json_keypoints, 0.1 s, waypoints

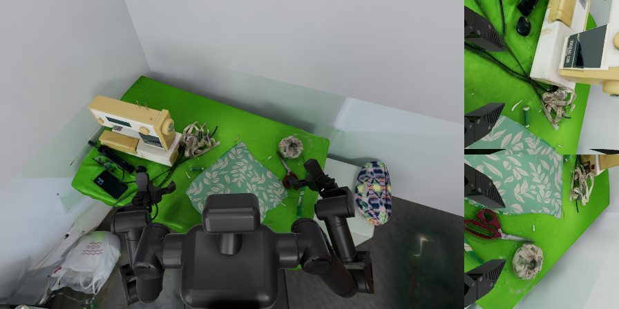R 404 -307 123, 64 34 -69, 57 -81 13, 93. L 380 322 91, 70 -9 -71, -8 -100 5, 93. Camera -150 -22 1275, 49 1 -87, -2 -100 -2
{"right": {"points": [327.2, -347.9, 206.0, 371.2, -261.3, 115.5, 436.1, -352.9, 130.4]}, "left": {"points": [295.7, 333.6, 176.4, 374.9, 265.9, 94.3, 384.2, 378.8, 88.4]}}

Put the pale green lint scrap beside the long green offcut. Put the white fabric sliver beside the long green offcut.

{"right": {"points": [341.2, -343.1, 207.0, 377.6, -260.1, 111.6, 446.8, -341.0, 128.5]}, "left": {"points": [303.0, 326.2, 181.6, 380.1, 264.2, 94.5, 382.8, 372.8, 87.6]}}
